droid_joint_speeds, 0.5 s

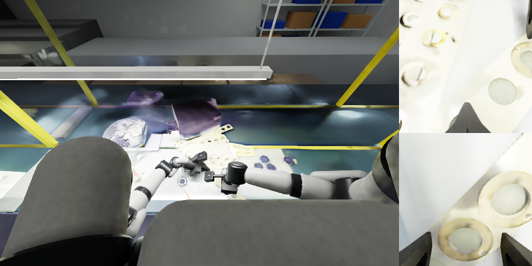R joints -20 34 -70 -108 -28 69 -48, 348 -68 16, 0 0 -100, 99 -11 0, 53. L joints 0 22 -21 -77 -13 -16 -65, 444 18 15, -1 -85 -52, -100 2 -1, 0. Torso joints 706. Base. Camera 63 59 684, 70 1 -72, 0 -100 -1

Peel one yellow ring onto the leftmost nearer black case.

[0.00, -0.02, 0.00, 0.01, -0.01, 0.03, 0.00, 0.60, -0.01, -0.01, 0.01, 0.02, 0.00, -0.03, -0.01, 1.00, 0.000, 0.000, 0.000, -0.002]
